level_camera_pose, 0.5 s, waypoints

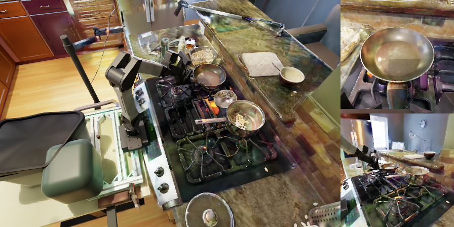R 98 761 784, 79 51 35, 41 -1 -91, 49. Camera 865, 0 81 58, 100 0 0
R525690446579551535541499409049

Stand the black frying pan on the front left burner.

R525692446578552534541499409049
